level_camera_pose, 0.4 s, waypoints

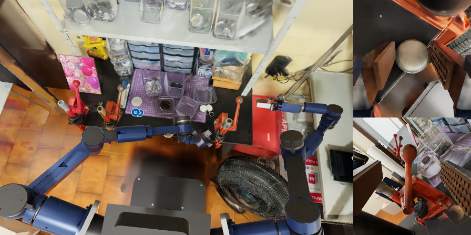R 398 986 476, -97 16 18, 24 72 66, 64. L 185 1200 366, 41 87 28, 57 0 -82, 39. Camera 1217, 1 93 37, 100 -2 0
R599747369403516518524572566064 L546800342541587528557500418039

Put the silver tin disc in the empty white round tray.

R599746369403516518524571566065 L546796342541587528557500418036
